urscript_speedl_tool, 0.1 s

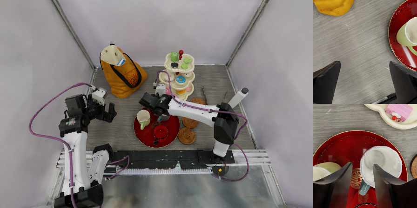R -2 707 389, 3 71 71, 100 -1 -3, 35. L -274 633 330, 32 61 72, 91 1 -42, 86. Camera 854, -2 87 50, 100 2 0

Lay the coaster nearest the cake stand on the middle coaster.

speedl(in_tool([0.037, 0.136, -0.007, -0.14, -0.36, 0.15]), a=5) # right
rq_move(147) # right
speedl(in_tool([0.000, 0.000, 0.000, 0.00, 0.00, 0.00]), a=5) # left
rq_move(0) # left
